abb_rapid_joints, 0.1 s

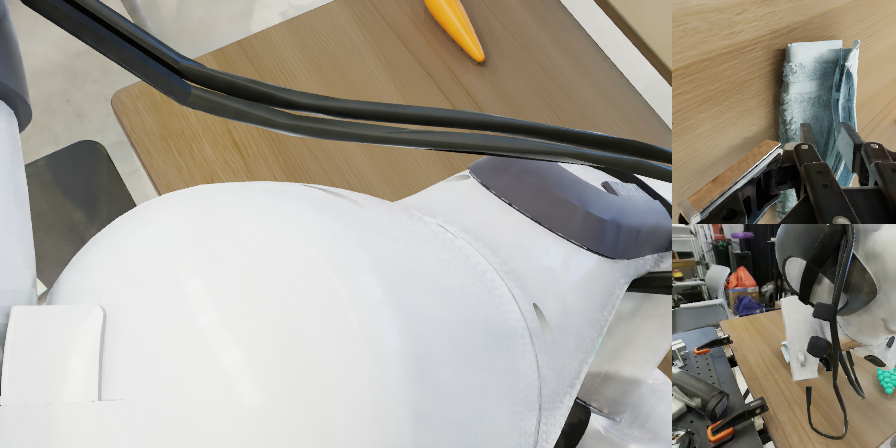R joints -51 39 33 -124 39 144 -44, 537 -33 63, 16 66 -73, 17 71 68, 25. Camera 265 -291 811, 23 45 -86, 89 -45 0
MoveAbsJ [-50.8,38.6,33.1,-123.7,38.6,144.0,-44.2], vmax, fine, tool0;
g_MoveTo 24.5;

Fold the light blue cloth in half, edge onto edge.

MoveAbsJ [-50.5,36.3,32.3,-124.6,37.4,143.4,-42.6], vmax, fine, tool0;
g_MoveTo 33.8;
